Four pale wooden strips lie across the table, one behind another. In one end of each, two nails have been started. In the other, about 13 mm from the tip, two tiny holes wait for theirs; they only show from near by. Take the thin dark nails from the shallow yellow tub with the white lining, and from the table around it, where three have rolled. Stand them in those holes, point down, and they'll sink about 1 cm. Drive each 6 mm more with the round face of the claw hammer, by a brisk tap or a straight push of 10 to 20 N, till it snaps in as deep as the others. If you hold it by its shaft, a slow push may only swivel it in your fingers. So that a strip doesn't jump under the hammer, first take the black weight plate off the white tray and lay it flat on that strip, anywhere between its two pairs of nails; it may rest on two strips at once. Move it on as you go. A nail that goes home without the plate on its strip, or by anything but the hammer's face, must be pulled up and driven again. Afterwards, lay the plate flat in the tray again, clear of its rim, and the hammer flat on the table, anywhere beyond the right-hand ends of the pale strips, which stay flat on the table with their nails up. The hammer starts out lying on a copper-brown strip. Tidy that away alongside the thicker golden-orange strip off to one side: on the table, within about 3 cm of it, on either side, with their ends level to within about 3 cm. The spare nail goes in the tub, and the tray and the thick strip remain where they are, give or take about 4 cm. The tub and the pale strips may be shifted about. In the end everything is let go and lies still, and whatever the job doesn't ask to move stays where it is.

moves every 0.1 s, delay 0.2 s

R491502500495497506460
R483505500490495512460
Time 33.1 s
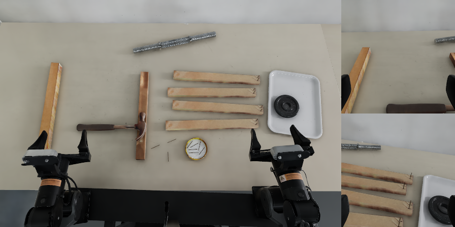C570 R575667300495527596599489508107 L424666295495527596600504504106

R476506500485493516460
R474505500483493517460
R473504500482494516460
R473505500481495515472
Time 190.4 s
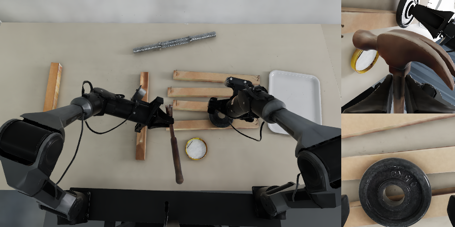C570 R549699323492598518599511489106 L500681308588547490548417530013

R499495496505477495500 L502494498499501497490
R499496495504477495500 L502495499
R499496496505477495500 L501497500
R498495496505477496500
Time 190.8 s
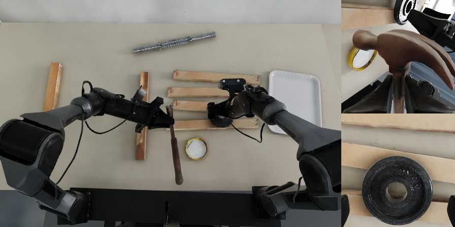C570 R548698323491598519599506515106 L501680307589545488546417531013

R498495497505477496500
R499495498504484498500
R499496499503492499500
R499496499503498500500
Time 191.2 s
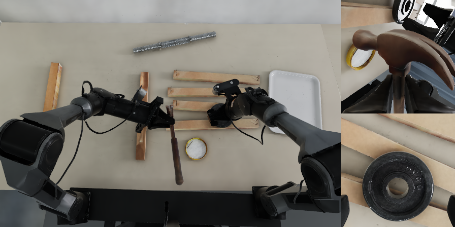C570 R548698322491598520592500539106 L501679307589545488546417531013

R499496500
R499496500
R500496500
R500497500
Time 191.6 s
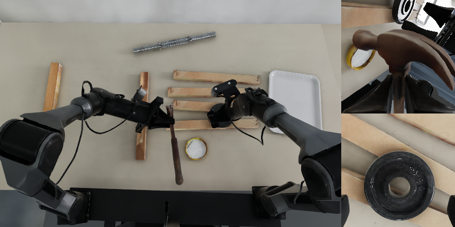C570 R548697321491598520591500541106 L501679307589544488546417531013

hold
hold
hold
hold
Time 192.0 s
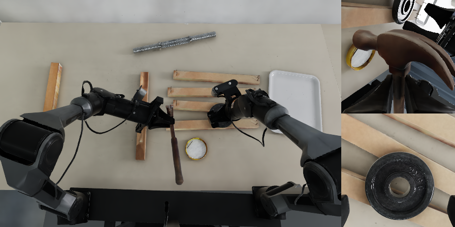C570 R548697321491597522591500541106 L501679307589544488546417531013

hold
L499494499508499499490
L498488498516498499490
L498505497509498501490
L497527497498499504490
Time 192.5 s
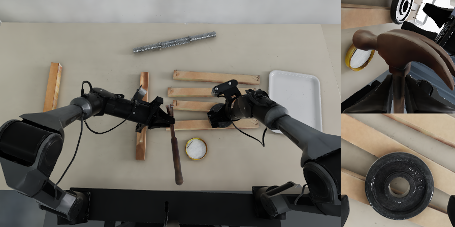C570 R548697321491597522591500541106 L501677307590544491544414525013

L497544495488499506490
L497540494488499506490
L494539491489499508490
L491540490490499509490
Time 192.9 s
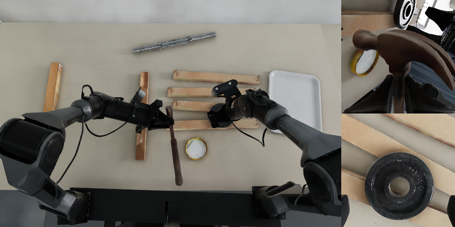C570 R548697321491597522591500541106 L500685307588546491546416529013

L488549488488499512490
L493525492494499507490
L497502497500499504490
L497480507508499502490
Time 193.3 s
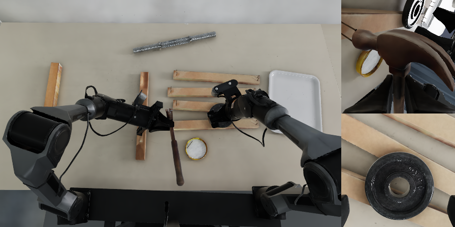C570 R548697321491597522591500541106 L501687307590543489544416531013

L497461517515499500490
L498465513513500499490
L499476508508501499490
L498508499497501502490
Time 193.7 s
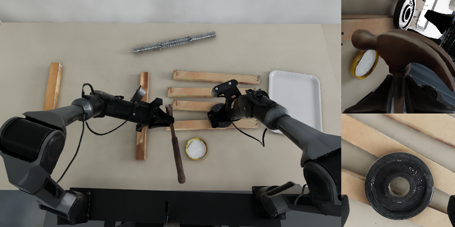C570 R548697321491597522591500541106 L501678311590544495544413521013

L497530495490501505490
L497543494486500506490
L497538494488500506490
L494538493489500507490
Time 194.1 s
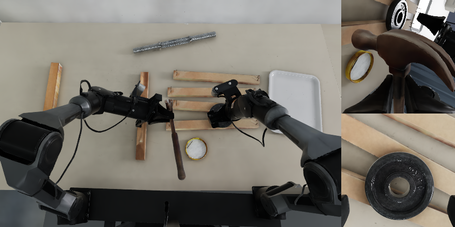C570 R548697321491597522591500541106 L501682311589545492545415527013

L491540491490500509490
L489546489489500511490
L493522494495500507490
L498499497502500503490
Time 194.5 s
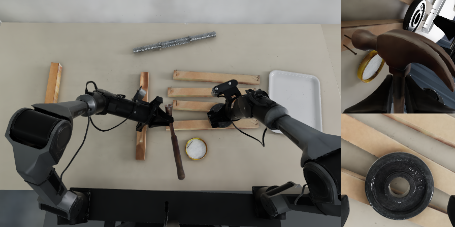C570 R548697321491597522591500541106 L500687311589544489545417532013

L498490497503500503490
L498482496503500503490
L496483490
L495487486
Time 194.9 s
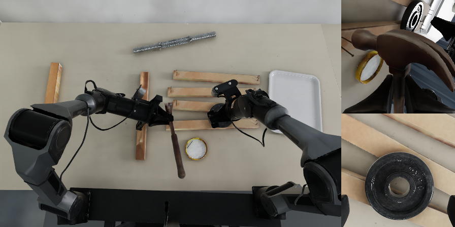C570 R548697321491597522591500541106 L500684312589545491546417531013

L496495487
L497501489498501502490
L498503492
L498503493
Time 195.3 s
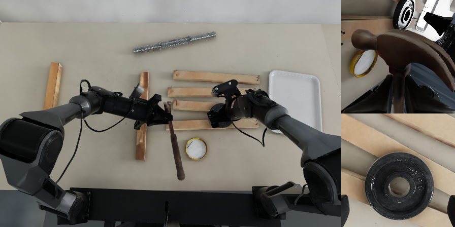C570 R548697321491597522591500541106 L499680310589546492546416529013

L498503493
L498503493
L499502495
L499502497
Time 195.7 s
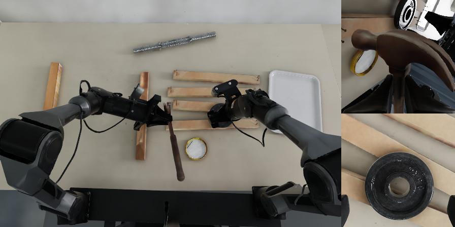C570 R548697321491597522591500541106 L499681309588546491547417530013

hold
hold
hold
hold
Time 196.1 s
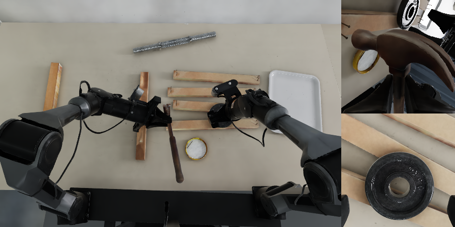C570 R548697321491597522591500541106 L499681308588547490547417530013

hold
L502502503
L503504505
L504505507
L504506510
L504506511
L504505510
L503504509
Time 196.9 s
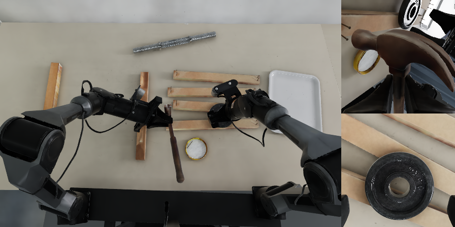C570 R548697321491597522591500541106 L500682309588547489548418531013

L502502507
L502501507
L502501507
L502501507
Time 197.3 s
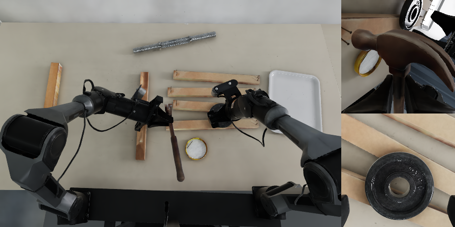C570 R548697321491597522591500541106 L500683310588547489548418531013

L501501505
L500500503
hold
L500504501
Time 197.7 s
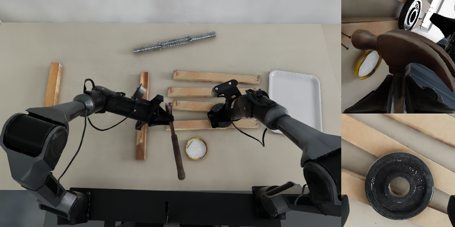C570 R548697321491597522591500541106 L500684311588547490548417530013

L500508501
L500508501
L499508500499500501490
L498508498499500502490
